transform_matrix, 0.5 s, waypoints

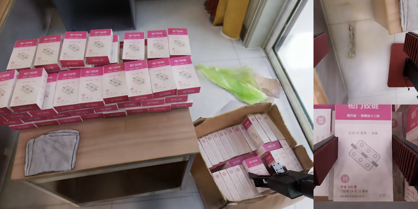R 475 -364 218, 42 16 -89, 36 -93 0, 60. L 372 464 682, 1 -1 -100, 0 -100 1, 86. Camera 221 -10 1075, 54 5 -84, 6 -100 -3
right matrix: 0.833 0.358 0.421 0.475 0.320 -0.934 0.159 -0.364 0.450 0.002 -0.893 0.218; gripper: 0.060
left matrix: 1.000 -0.001 0.014 0.372 0.000 -1.000 -0.013 0.464 0.014 0.013 -1.000 0.682; gripper: 0.086

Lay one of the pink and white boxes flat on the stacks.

right matrix: 0.834 0.358 0.421 0.473 0.320 -0.934 0.159 -0.360 0.450 0.002 -0.893 0.241; gripper: 0.055
left matrix: 1.000 -0.001 0.014 0.372 -0.001 -1.000 -0.012 0.464 0.015 0.012 -1.000 0.682
